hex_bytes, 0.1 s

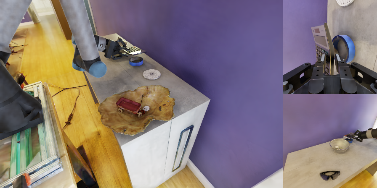R -108 351 804, 72 51 46, -43 86 -28, 20. Camera 443, -3 65 76, 100 5 0

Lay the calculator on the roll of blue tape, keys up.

7FD830820800800800FFF
